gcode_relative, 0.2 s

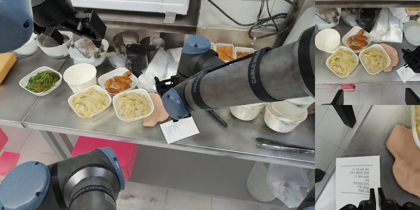R 390 13 43, -9 14 -99, 86 52 -1, 8. L 265 227 428, 46 -2 -89, -2 -100 2, 87. Camera -142 -21 714, 65 12 -75, 17 -99 -1

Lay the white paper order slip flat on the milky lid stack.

T1 G91 G1 X1.3 Y-0.8 Z8.7 A0.1 B-0.4 C-0.4 S0.3
